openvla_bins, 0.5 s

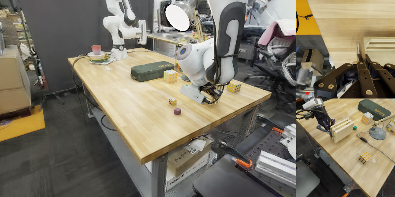R 333 -10 821, 59 47 66, -51 -42 75, 7. Camera 460, -1 -87 -49

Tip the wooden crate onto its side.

128 134 132 128 128 129 0
